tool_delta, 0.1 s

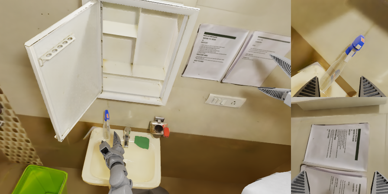R 508 425 542, -31 33 89, -14 -94 30, 119. L -37 1031 565, -22 48 85, 73 -50 47, 74. Camera 1257, 12 75 65, 99 -16 0

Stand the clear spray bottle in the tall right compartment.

R500500500500500500499 L474506547512503508502
